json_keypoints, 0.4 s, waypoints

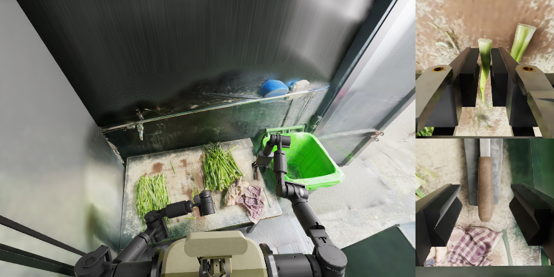R 597 -367 88, 0 0 -100, -9 -100 0, 44. L 415 48 46, 29 9 -95, -29 96 0, 10. Camera -60 30 1245, 64 -4 -77, -5 -100 1
{"right": {"points": [596.3, -366.7, 208.3, 599.5, -335.4, 88.2, 593.7, -399.0, 88.5]}, "left": {"points": [380.6, 37.3, 160.4, 410.9, 62.4, 46.1, 419.7, 33.7, 46.1]}}

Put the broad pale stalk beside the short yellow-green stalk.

{"right": {"points": [596.4, -366.8, 208.2, 599.8, -334.8, 88.1, 593.8, -399.9, 88.3]}, "left": {"points": [382.1, 38.9, 136.3, 412.5, 65.4, 22.2, 421.7, 36.3, 22.0]}}
